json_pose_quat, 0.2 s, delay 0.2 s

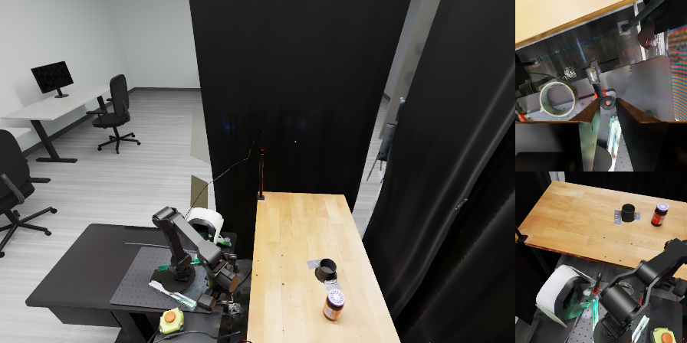R 203 -116 115, 0 -1 -100, -25 -97 1, 16. Camera 426 -616 1076, -10 82 -56, 99 12 0
{"arm": {"position": [0.203, -0.116, 0.115], "rotation": [0.006, 0.992, -0.124, -0.001], "gripper": 0.016}}

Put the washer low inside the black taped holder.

{"arm": {"position": [0.268, -0.124, 0.122], "rotation": [0.021, 0.994, -0.097, 0.050], "gripper": 0.012}}
